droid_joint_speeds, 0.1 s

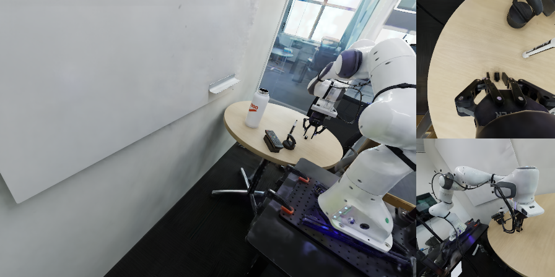R joints -54 59 -22 -77 24 111 1, 579 232 25, -37 -5 -93, -10 100 -1, 40. Camera -687 171 581, 72 43 -55, 60 -77 19

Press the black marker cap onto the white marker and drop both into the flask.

[0.00, 0.03, 0.00, 0.03, 0.01, -0.01, 0.00, 0.54]
